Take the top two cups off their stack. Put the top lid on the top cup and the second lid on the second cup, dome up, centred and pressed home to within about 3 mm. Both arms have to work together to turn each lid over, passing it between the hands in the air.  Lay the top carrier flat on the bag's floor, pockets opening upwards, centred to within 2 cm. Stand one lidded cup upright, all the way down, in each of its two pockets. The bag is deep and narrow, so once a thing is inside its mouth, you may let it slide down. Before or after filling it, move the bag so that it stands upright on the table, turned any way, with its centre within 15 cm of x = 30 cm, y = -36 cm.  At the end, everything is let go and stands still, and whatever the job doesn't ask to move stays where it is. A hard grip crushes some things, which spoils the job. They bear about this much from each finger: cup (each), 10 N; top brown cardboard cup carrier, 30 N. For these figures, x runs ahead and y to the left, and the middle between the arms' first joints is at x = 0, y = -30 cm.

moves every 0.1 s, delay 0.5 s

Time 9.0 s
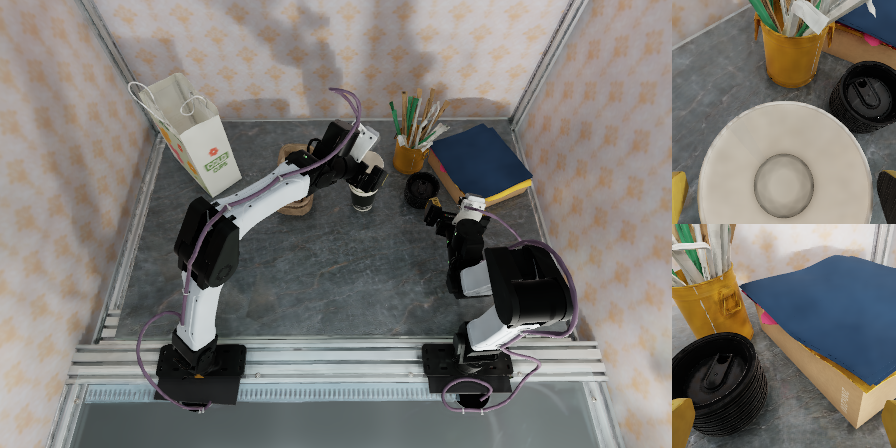C560 R572717387511523597598515486093 L517698406551565557575499433093

L500499500500500500495
L500498500500500500493
L500499500500500500495
hold
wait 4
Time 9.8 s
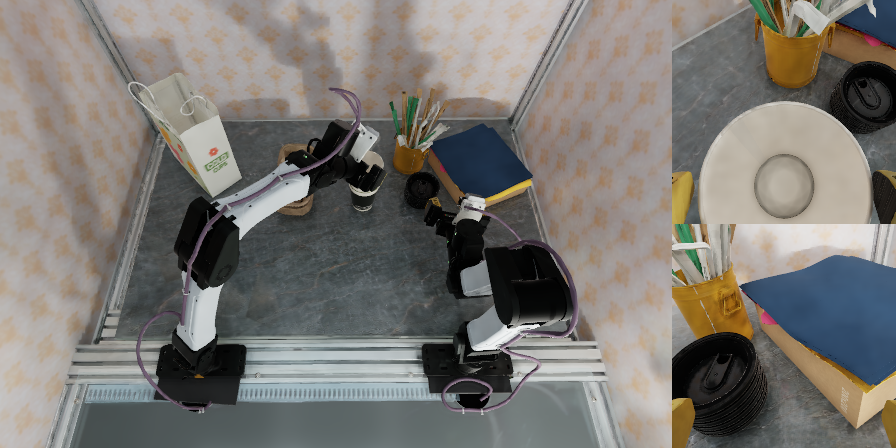C560 R572717387511523597598515486093 L517698406551564557575499434086

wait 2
L499497498499500501500
L498496497
L496490495497500503500
L493486493496500504500
L494475494496500504500
L493472493495500504500
L493470492495500505500
L492473491494500506500
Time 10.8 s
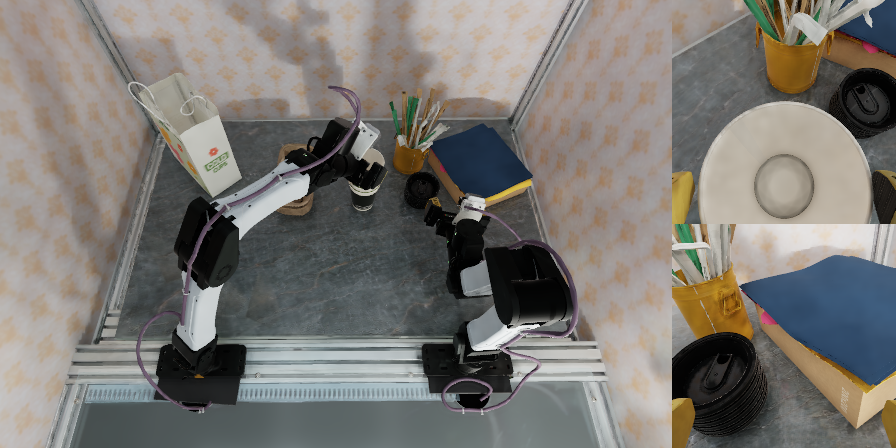C560 R572717387511523597598515486093 L517696406552563557575499434086

L490474488493500506500
L487474486493500506500
L478477479493498505500
L470480475494497505500
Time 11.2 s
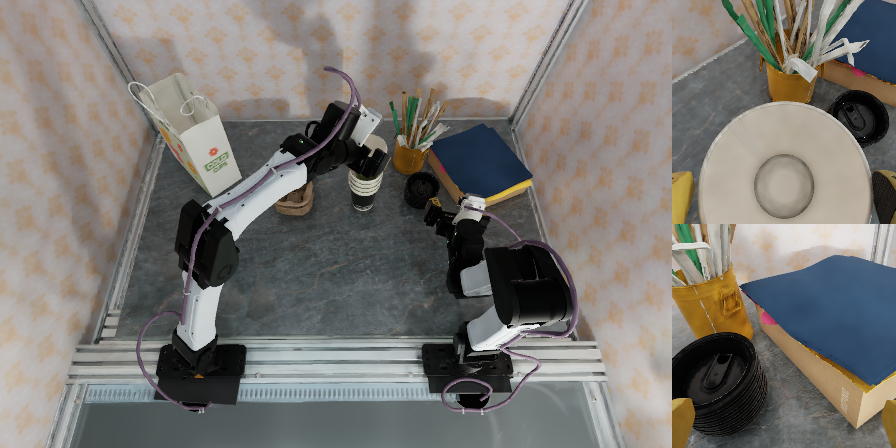C560 R572717387511523597598515486093 L518682407553561559575499434086

L460495472493493506500
L450491470495490504500
L445484470497488501500
L443482474500486499500
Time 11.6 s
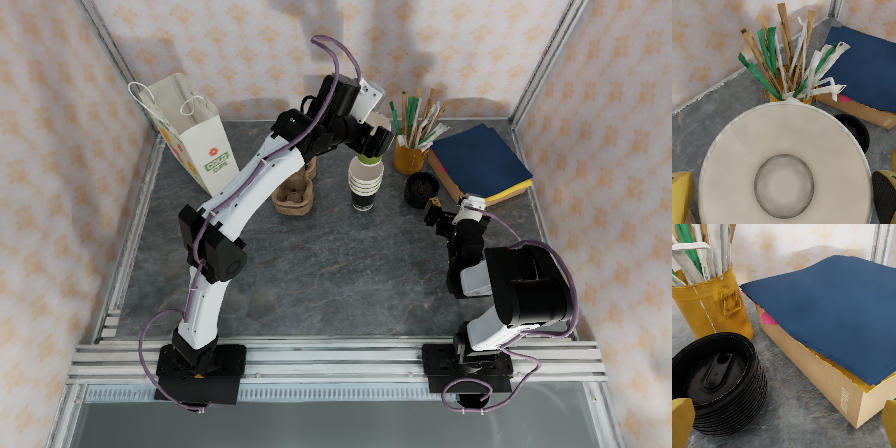C560 R572717387511523597598515486093 L517665407554558560575500434086

L444487480500484498500
L445495483500483498500
L458494490501486497500
L459493490502486497500
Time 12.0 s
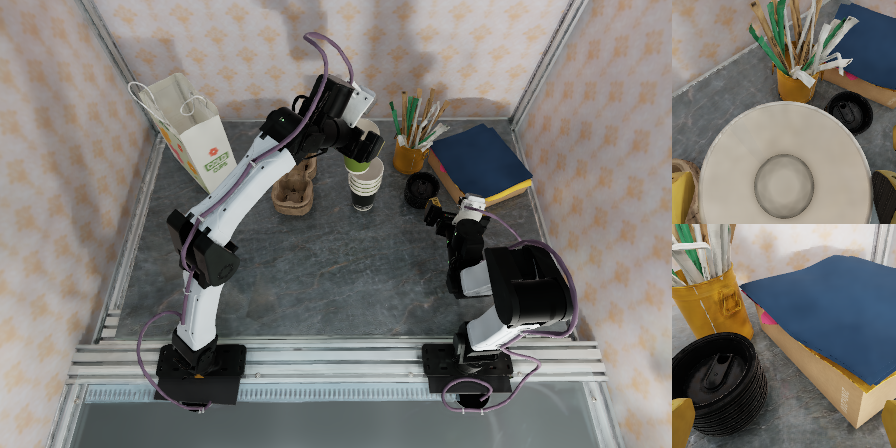C560 R572717387511523597598515486093 L509665401548565559577501437086

L456492488503486496500
L450494484503484497500
L457491487503486497500
L459491488504486496500
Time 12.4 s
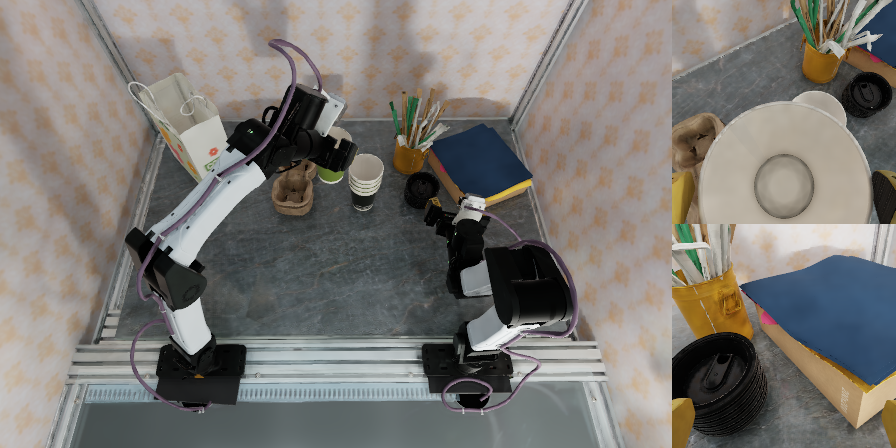C560 R572717387511523597598515486093 L494664393539567563585501447086

L457498487503486497500
L450506483501485498500
L460501487502487498500
L461503487503488497500
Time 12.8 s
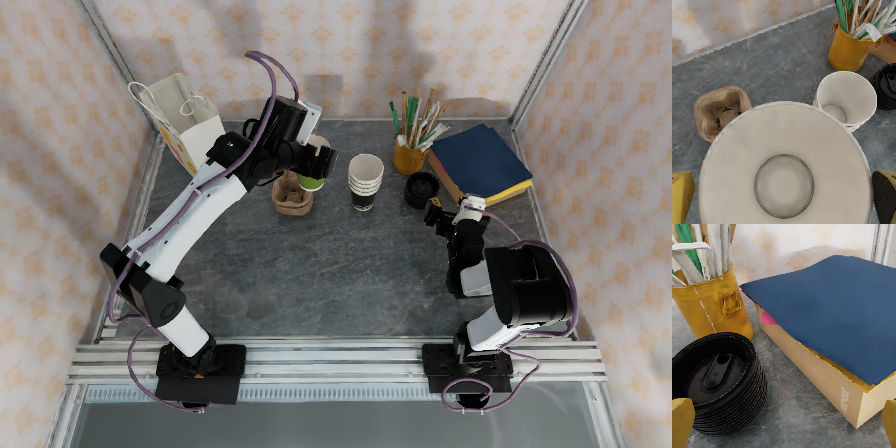C560 R572717387511523597598515486093 L483665390531567567590501457086

L461509485503488497500
L455517482501487498500
L464510486502489498500
L465508487503489497500
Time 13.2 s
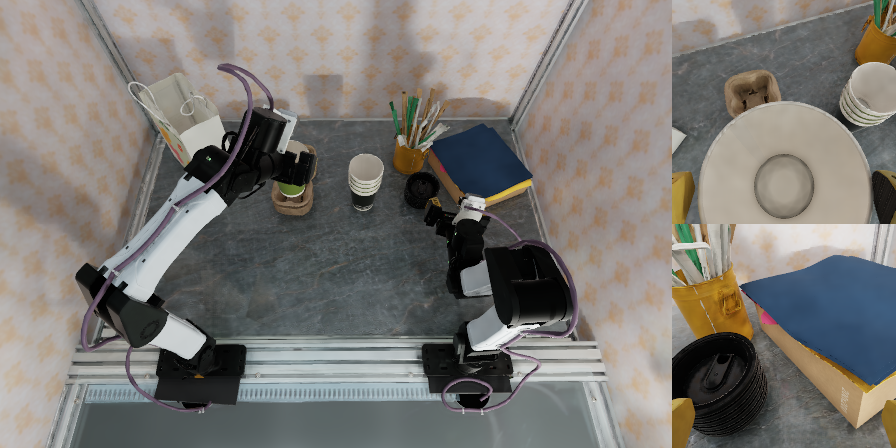C560 R572717387511523597598515486093 L471666386523567571595501468086

L463512486504488497500
L457519483503487498500
L465513486503489498500
L466511487503489498500
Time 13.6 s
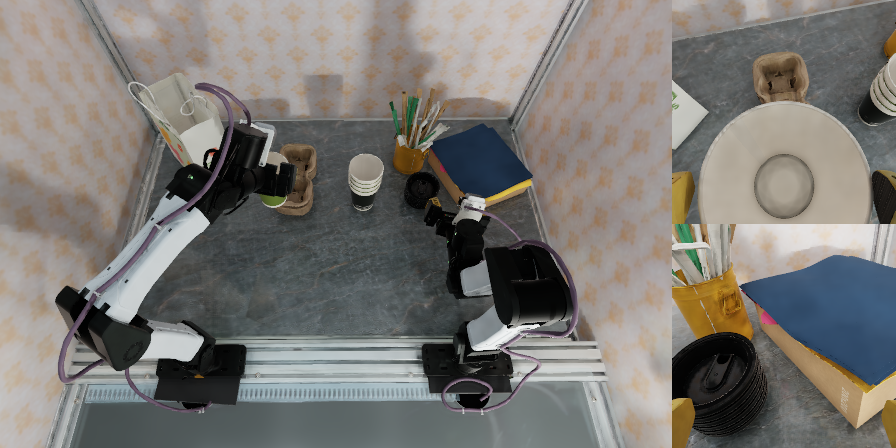C560 R572717387511523597598515486093 L460670381516567573597501478086

L465514487503489498500
L459521483502487498500
L466516485502489498500
L467515485503490498500
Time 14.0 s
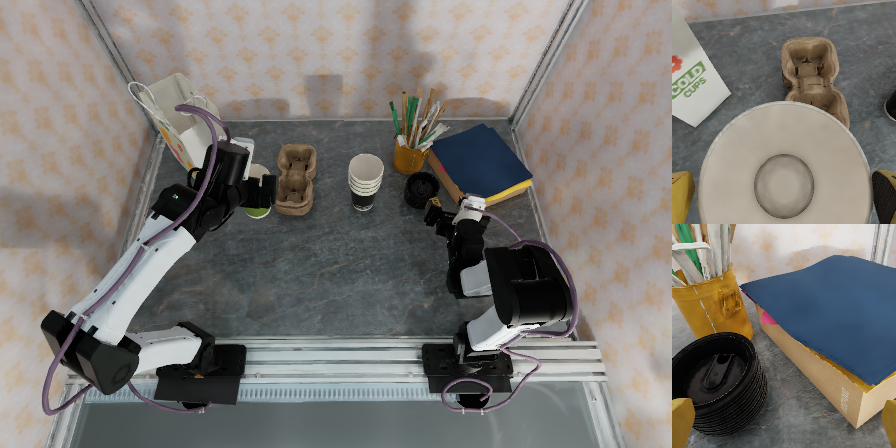C560 R572717387511523597598515486093 L450675377509566574599501487086

L466517485503490499500
L460523482502488499500
L470518485502491499500
L471517486502492499500
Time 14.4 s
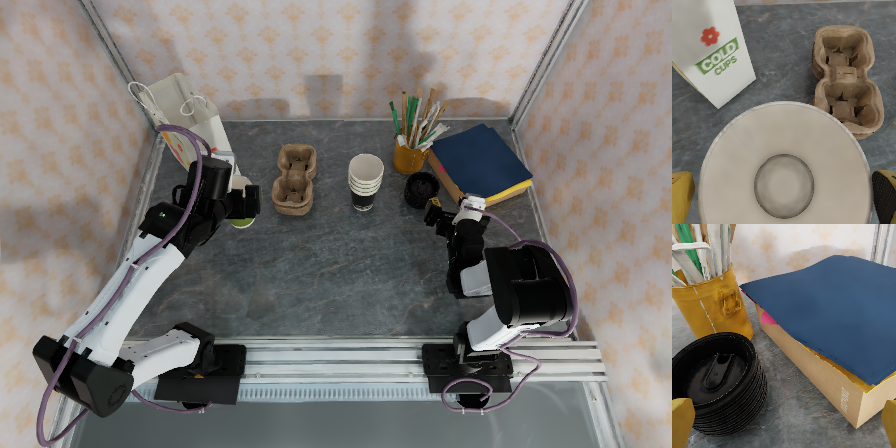C560 R572717387511523597598515486093 L440680373502566575600501497086

L470519485502492499500
L464524482501491499500
L475520485501495499500
L478520486501497499500
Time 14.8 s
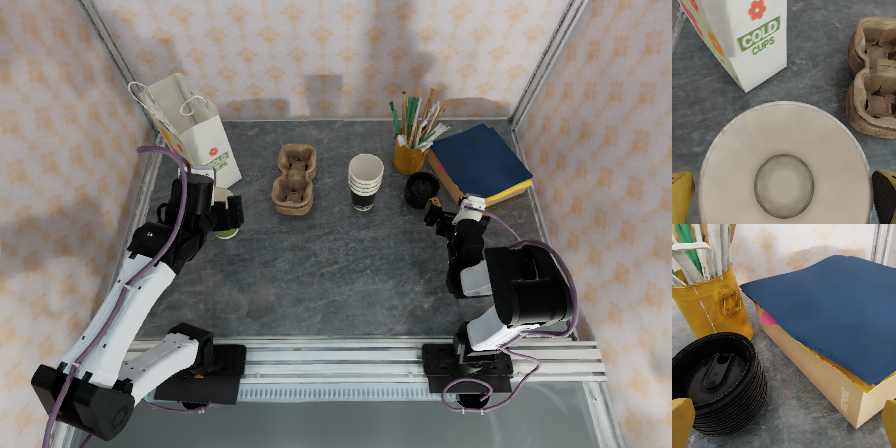C560 R572717387511523597598515486093 L429686369493565575600501508086

L477522486501497499500
L471526483501495499500
L480521486
L482521488502499499500
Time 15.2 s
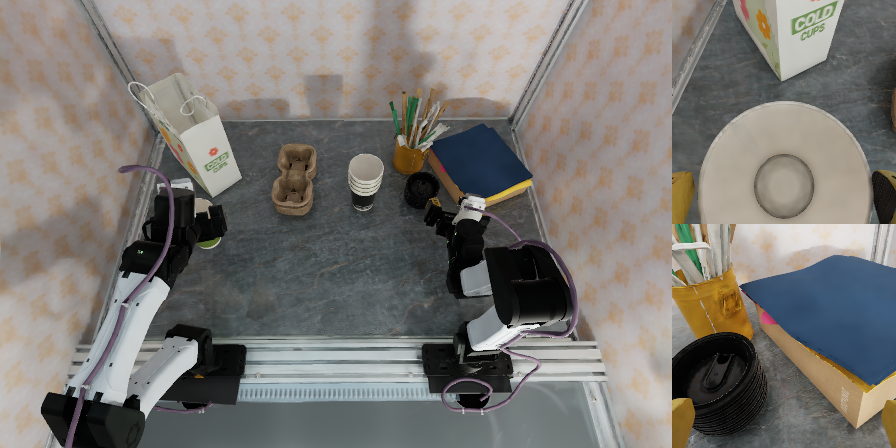C560 R572717387511523597598515485093 L417691364483565574598501522086

L481522488502499499500
L477525487502498499500
L487519491
L494518496503503499500
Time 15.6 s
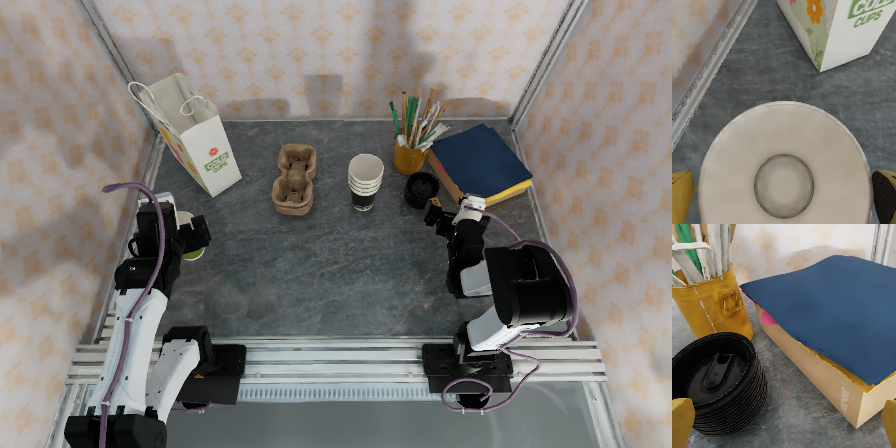C560 R572717387511523597598515485093 L406697359475565571595501533086

L498518498503504499500
L496520497503503499500
L498516498503503500500
L502513501503504500500
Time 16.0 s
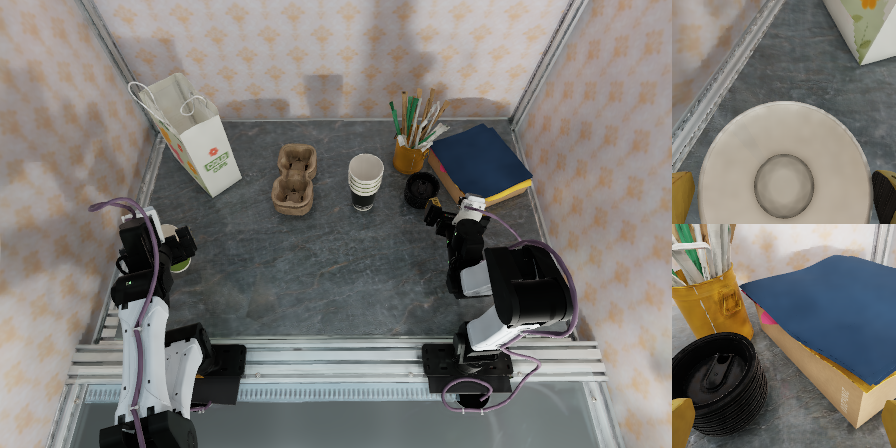C560 R572717387511523597598515485093 L396703354468566568591501542086

L506512502503505500500
L506513502503504500500
L506514501503504499500
L505513501503504499500
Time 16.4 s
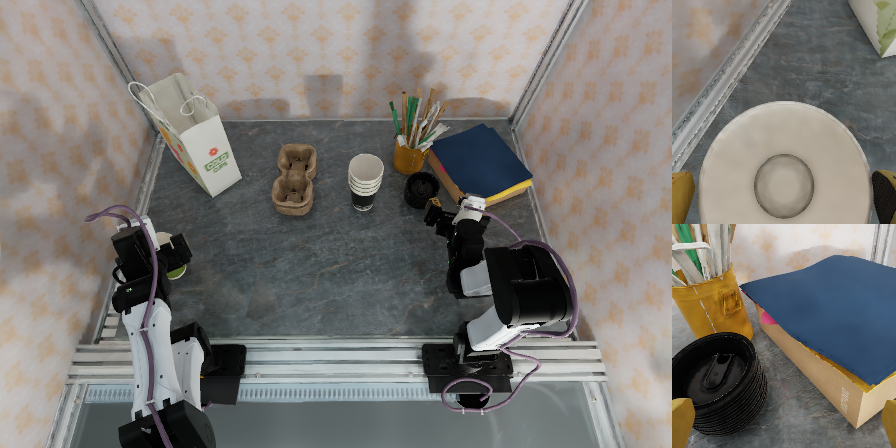C560 R572717387511523597598515486093 L393708352467566567590501544086

L505512501503504499500
L505512501503503500500
L505510501503503500500
L505507501503503500500
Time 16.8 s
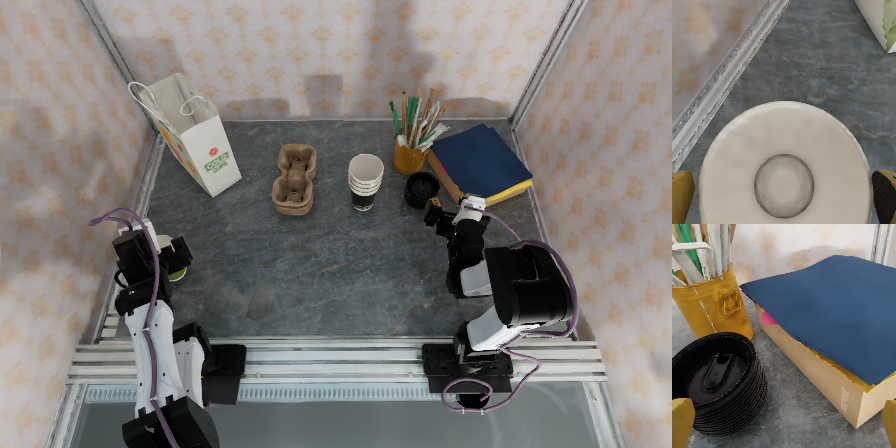C560 R572717387511523597598515486093 L392711353467566568590501543086

L505504501503503500500
L505504500503503500500
L506505500502503499500
L506504500501503499500
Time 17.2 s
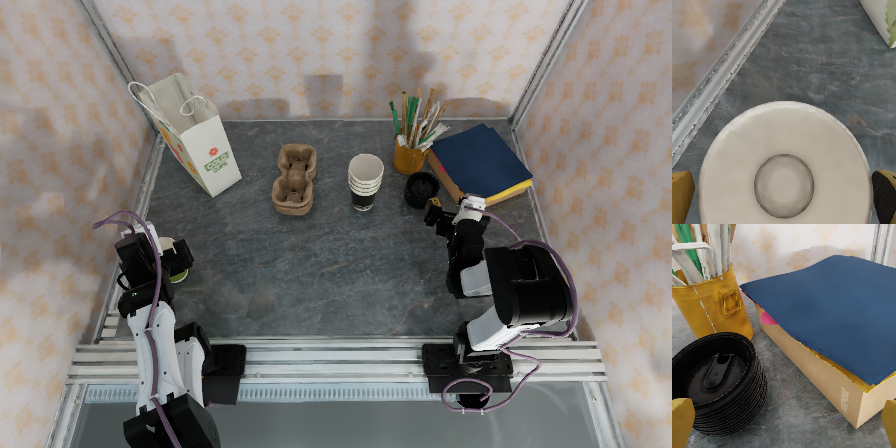C560 R572717387511523597598515485093 L392714353467566568590501543086

L504503501501503499500
L503502501
L502501500
hold
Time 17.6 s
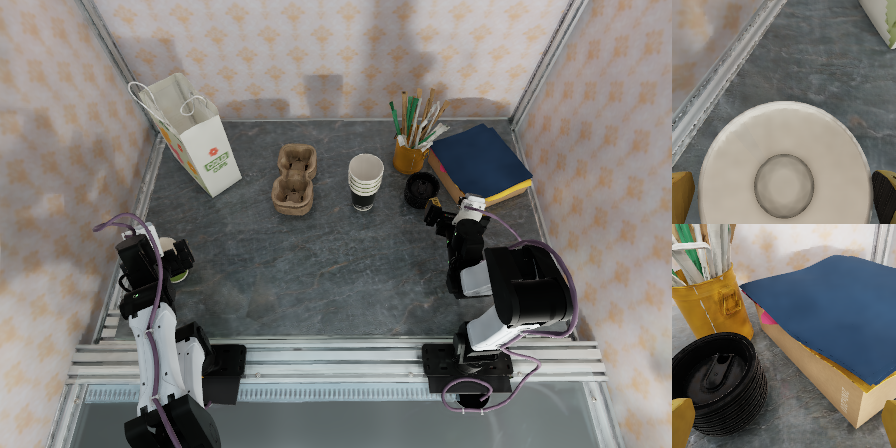C560 R572717387511523597598515485093 L392714353467565569590501543086

hold
hold
hold
hold
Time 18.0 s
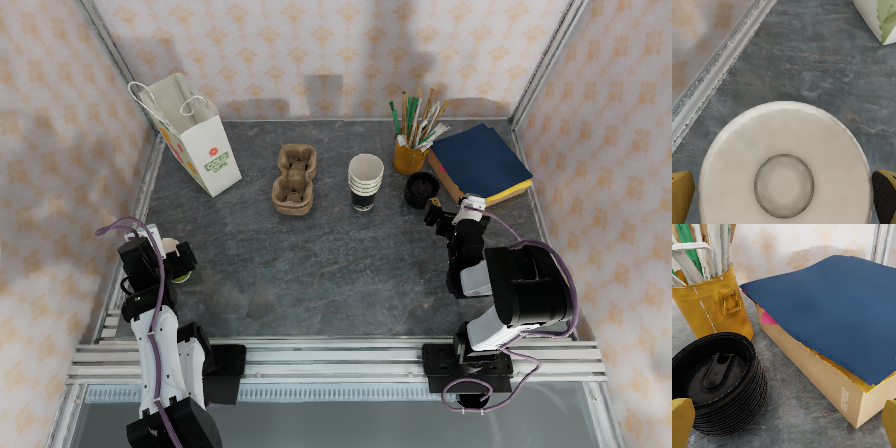C560 R572717387511523597598515485093 L394715353470564570592499540086

hold
hold
hold
L500500500500500500506
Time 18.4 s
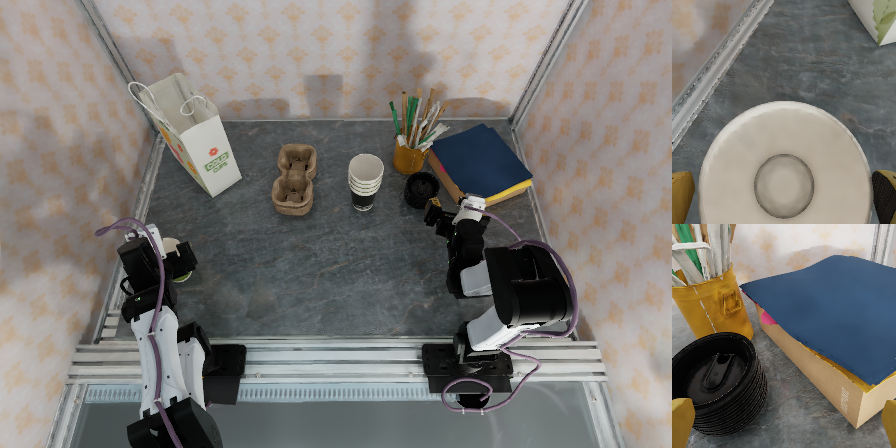C560 R572717387511523597598515485093 L394715353470564571592499539086

L500501500500500500506
L500500500500500500505
hold
hold
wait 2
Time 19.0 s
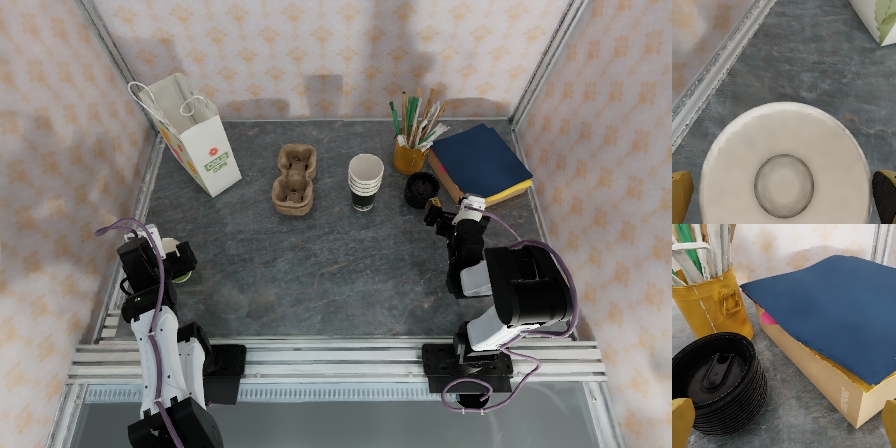C560 R572717387511523597598515485093 L394715353470564571592499540089

hold
L501493498
L502486496
L506474495
L511464494
L523465500
L532475504497498499500
L528487502495494498500
L521492502494489499500
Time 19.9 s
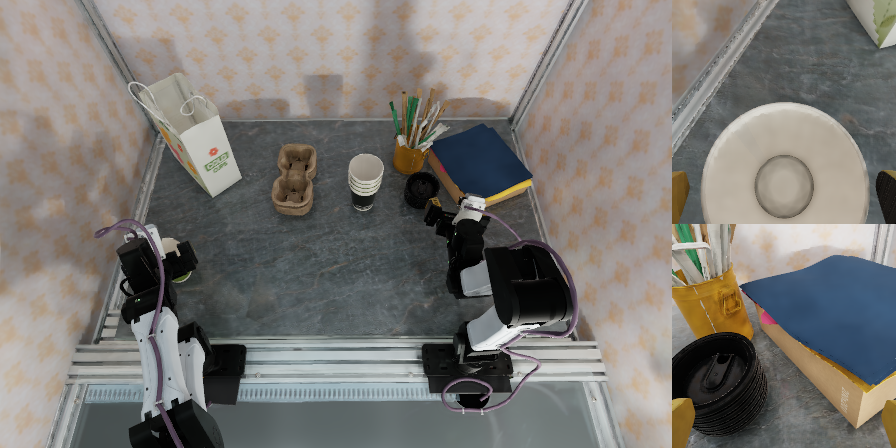C560 R572717387511523597598515486093 L394714353470563571592499540092

L517493504495486500500
L521490508497487501500
L512490506499486501500
L510487507500486502500
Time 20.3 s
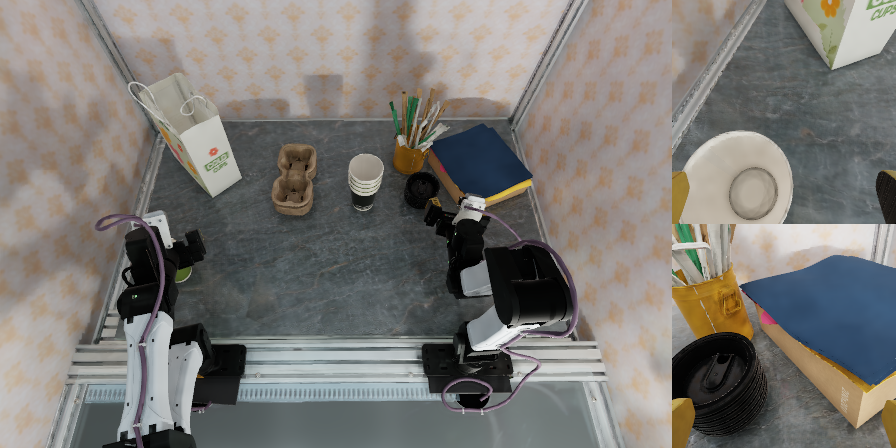C560 R572717387511523597598515486093 L405702356477560577596498529092

L514486509500487502500
L523484512500489503500
L516487509501490503500
L515488508501490503500
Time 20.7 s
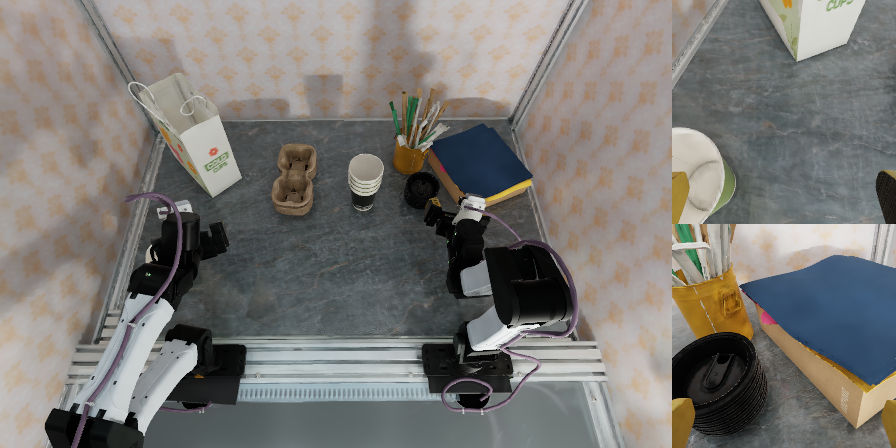C560 R572717387511523597598515486093 L418701360479564574596498529092

L517487508501490503500
L525483514501491504500
L518487510501492504500
L516489509501493505500
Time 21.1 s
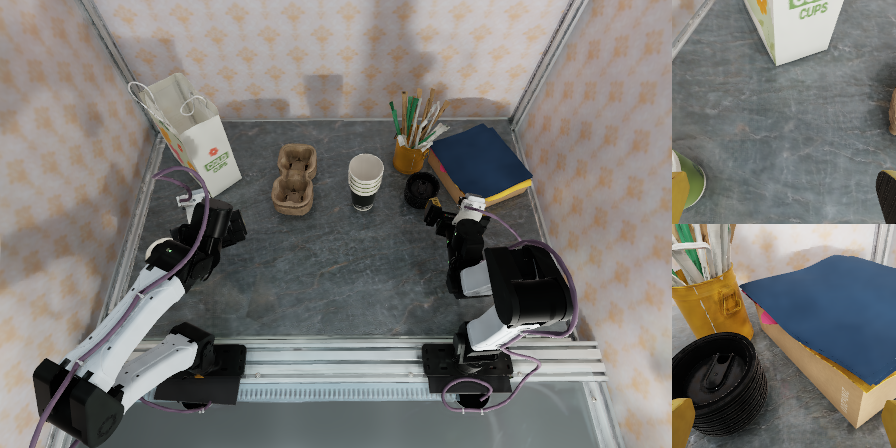C560 R572717387511523597598515486093 L427698365478565572595497532092

L518489509500494505500
L527487513500495506500
L517491508500495506500
L516494507500499506500
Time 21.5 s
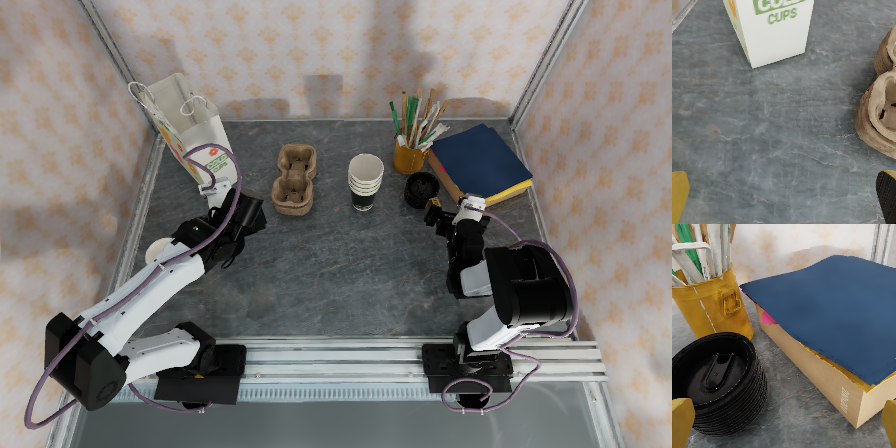C560 R572717387511523597598515486093 L438696370477566572594496534092

L518495507500504507500
L521494509500505507500
L529496512500512507500
L535497515500517506500
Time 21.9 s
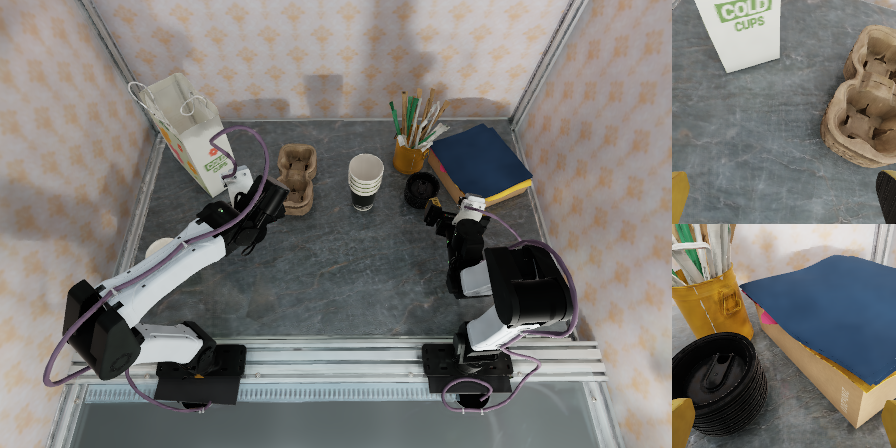C560 R572717387511523597598515486093 L448693375477566572594495534092

L529496512501515504500
L536497514501518503500
L542497515501522502500
L536498513500518502500
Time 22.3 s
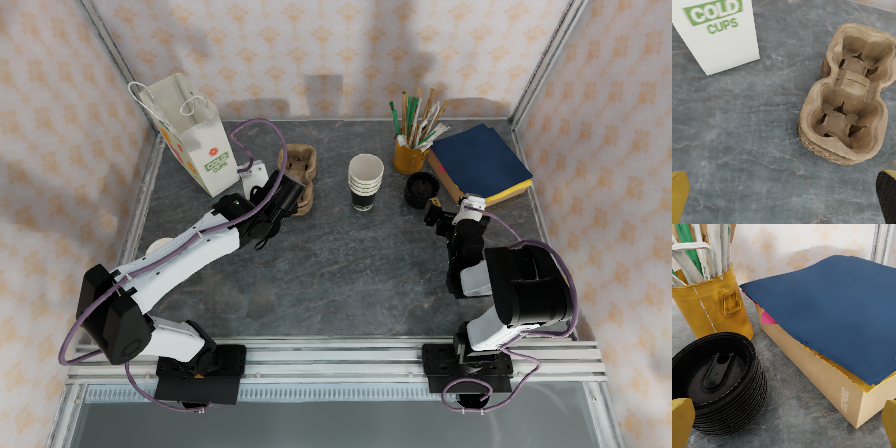C560 R572717387511523597598515486093 L455693378480566573595496530092

L541498514500520502500
L545496516500522502500
L538496513501518501500
L541498514501520501500
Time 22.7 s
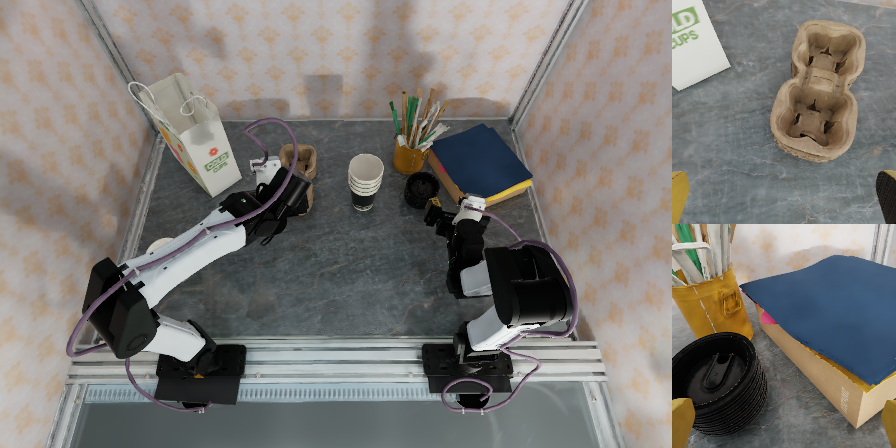C560 R572717387511523597598515486093 L463693381490565575599499515092

L544499514500523501500
L538498513501518501500
L541498514501520501500
L544498515501522501500
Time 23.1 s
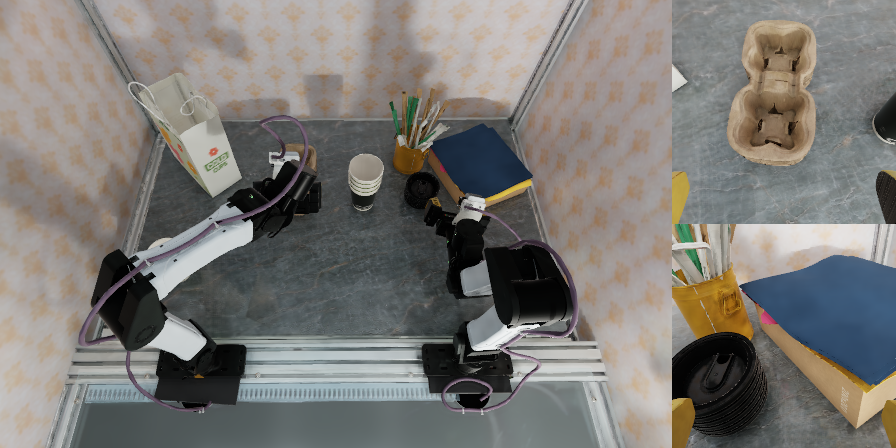C560 R572717387511523597598515486093 L473693385504566575600499496092

L537497514501518500500
L537499515500519500500
L535499514500519500500
L535498515501517500500
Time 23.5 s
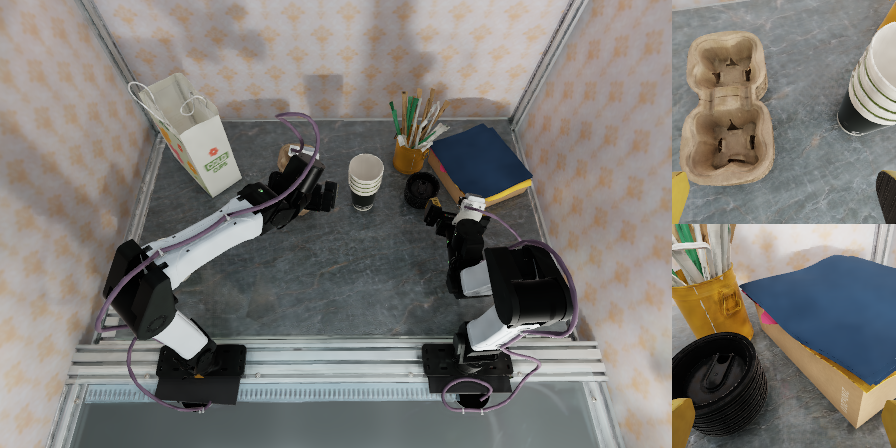C560 R572717387511523597598515486093 L483694388518567572597500477092

L532500512500516500500
L529501510500515500500
L526501510500513500500
L522502509500511500500
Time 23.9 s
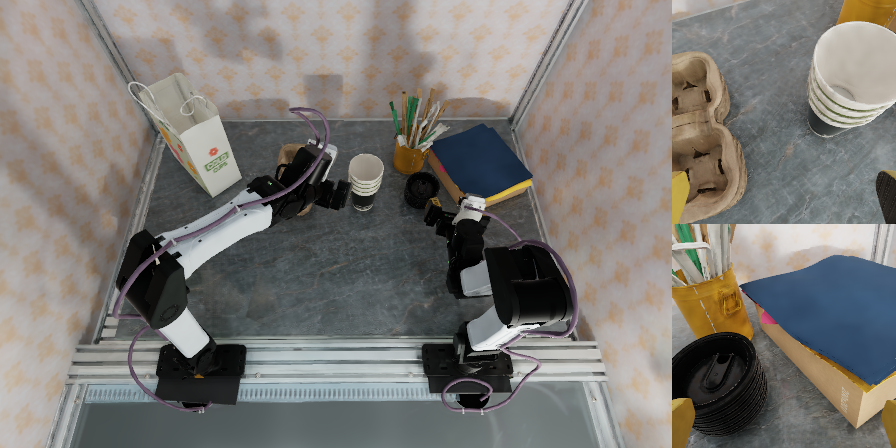C560 R572717387511523597598515486093 L493694391530567568591500459092

L519502507500509500500
L516502506500507500500
L515502507500506500500
L515502508500506500500
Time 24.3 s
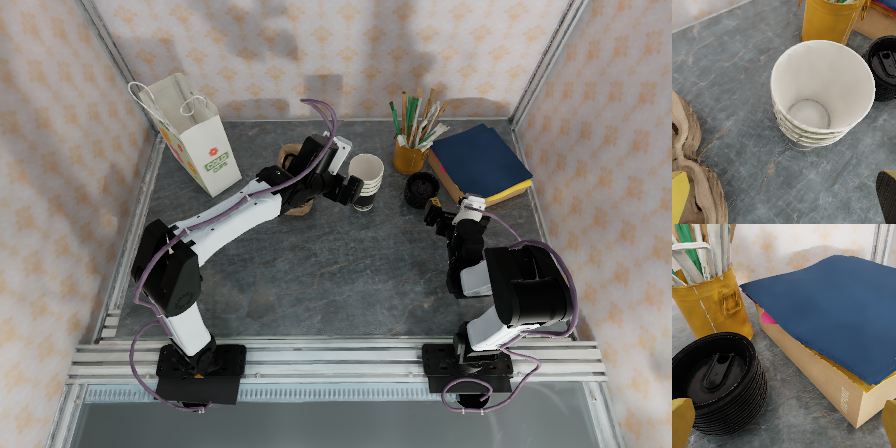C560 R572717387511523597598515485093 L501693394541567562584500446092

L515503508500506501500
L513504507499505501500
L510504505499504501500
L507505504
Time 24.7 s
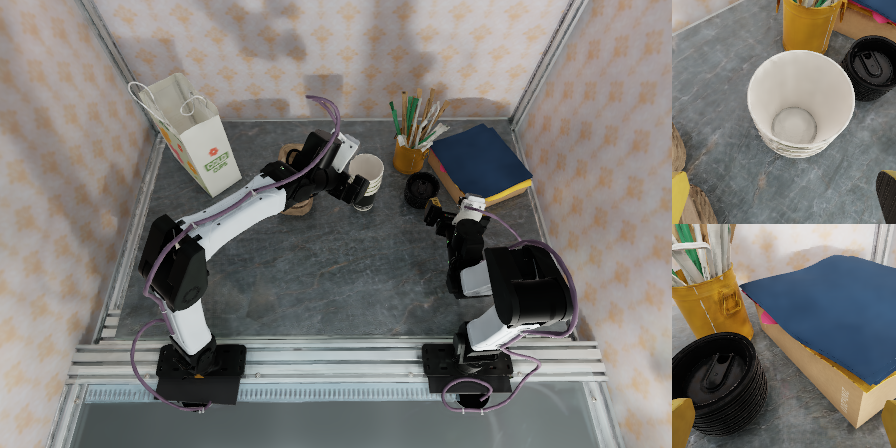C560 R572717387511523597598515485093 L505693395546567559579499439092

L504506503
L504507503
L504507503
L504507503
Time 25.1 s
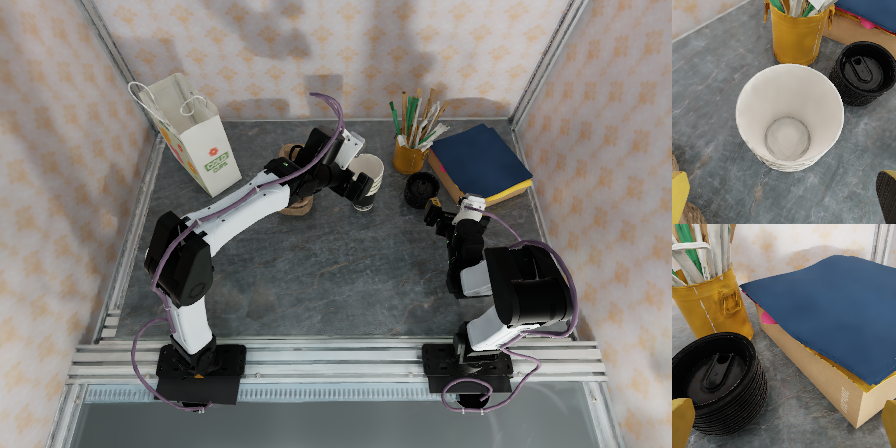C560 R572717387511523597598515485093 L508693396549566557576500435092

L503506502
L501504501
L500502499
L499502499
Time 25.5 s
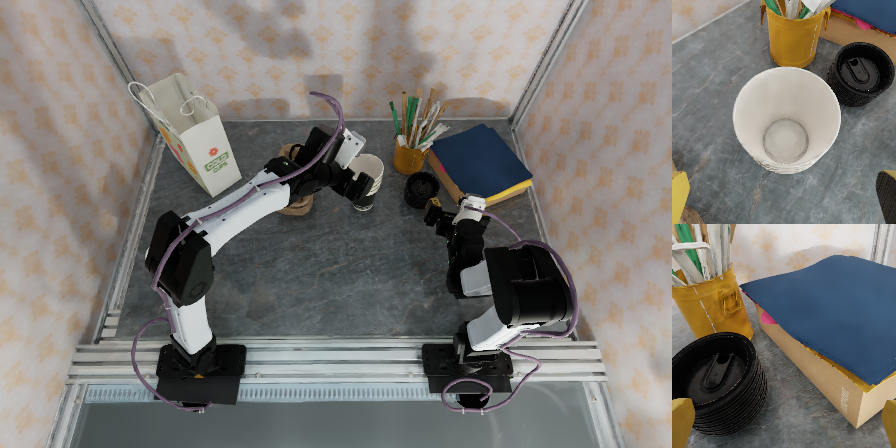C560 R572717387511523597598515486093 L508693397550566556575500434092

L499503498
L499503499
L499502499
hold
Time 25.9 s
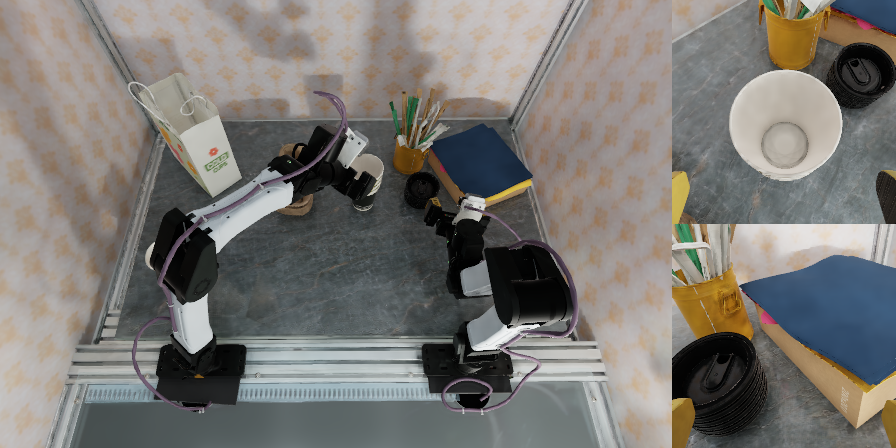C560 R572717387511523597598515486093 L509694398550566556575500434092

hold
hold
hold
L502503502
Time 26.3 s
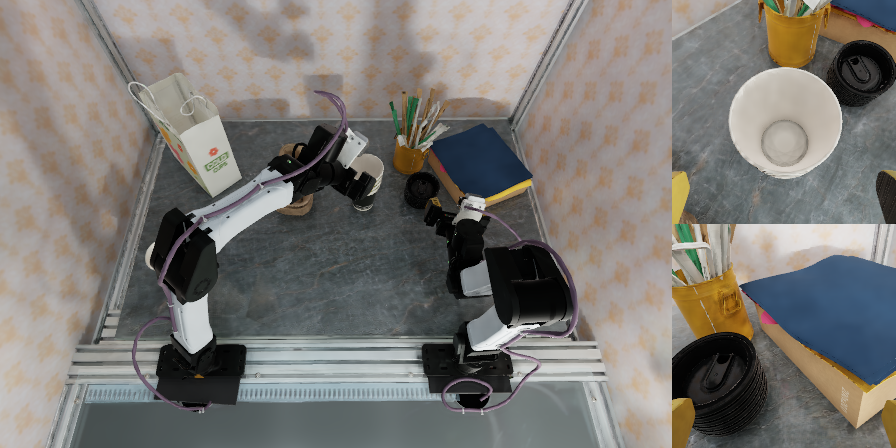C560 R572717387511523597598515486093 L509694397550567555575500433092

L503506503
L506513507
L509517511
L512516514
L513511517503499497500
L513500515505499496500
L513492516506500495500
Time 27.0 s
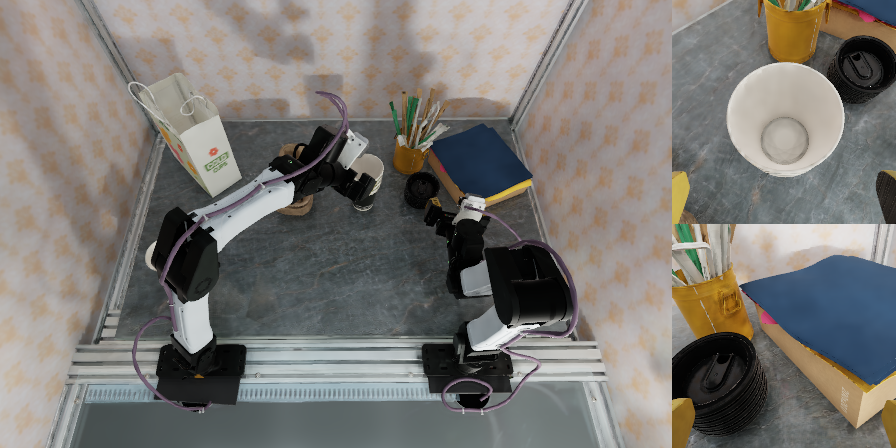C560 R572717387511523597598515486093 L509696397549568554575499433092

L513487516506499495500
L513488516505499495500
L512491515504499496500
L511493513504499497500
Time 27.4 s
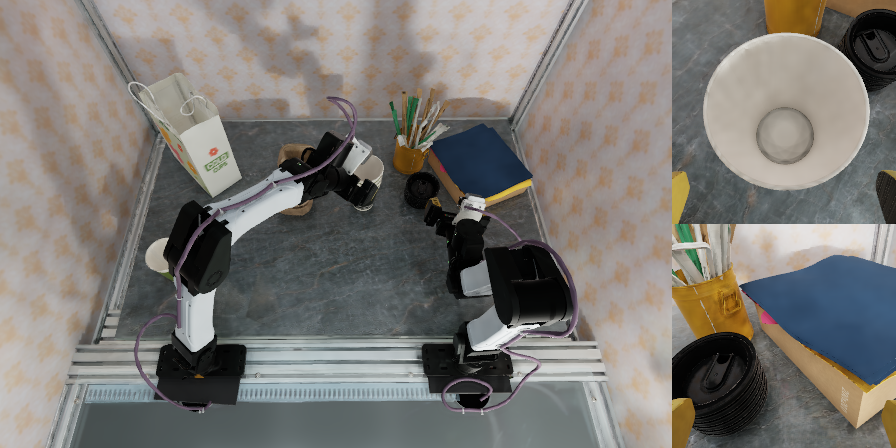C560 R572717387511523597598515486093 L511705399547572552575499434092

L510494512503499497500
L508495510503499497500
L507496509502499498500
L505496507
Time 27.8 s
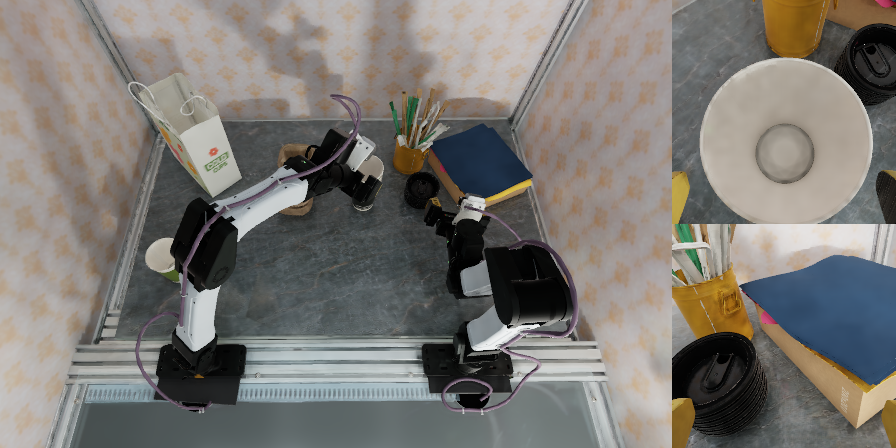C560 R572717387511523597598515486093 L513704402548570553575499433092

L504496506
L501498503
L501499502
L501499502
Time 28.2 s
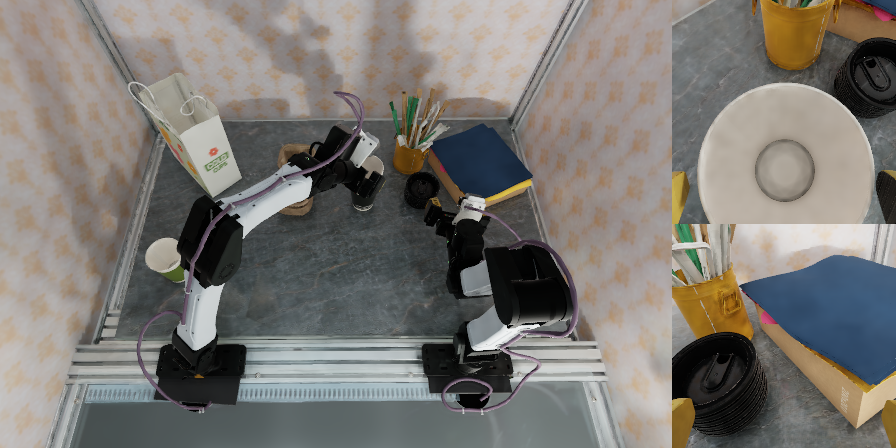C560 R572717387511523597598515485093 L516704405549569554575499433092

L501499502
L501499502
L501499502
L501499502
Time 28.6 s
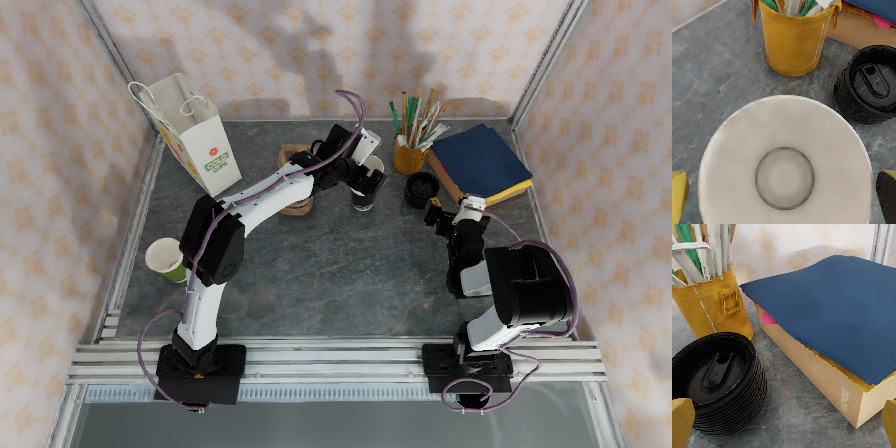C560 R572717387511523597598515486093 L517703406549568554575499433092

L500499502
L501498502
L500498502
L500498502
L501498502
L501498501
L501498501
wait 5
L500499500
L500499500500500500495
